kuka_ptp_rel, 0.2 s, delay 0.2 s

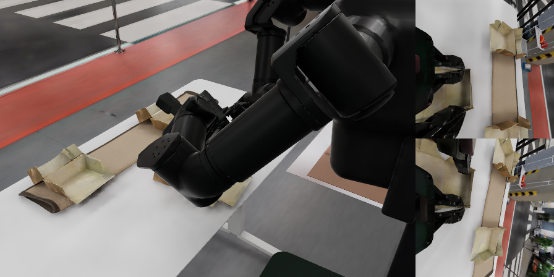R joints 93 -160 -33 -106 -113 -41 -61, 477 -94 34, 74 0 -67, 9 -99 10, 2. L joints -47 22 -73 -92 101 25 83, 474 37 41, 50 14 -85, 2 -99 -15, 2. Camera -95 757 737, 43 -73 -54, -86 -51 0

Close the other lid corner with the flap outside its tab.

R: PTP_REL {A1 0.38, A2 0.33, A3 -0.49, A4 0.16, A5 0.31, A6 0.39, A7 -0.12}
R: GRIP(0.0)
L: PTP_REL {A1 -0.18, A2 -0.02, A3 -0.28, A4 -0.03, A5 0.14, A6 -0.11, A7 0.00}
L: GRIP(0.0)
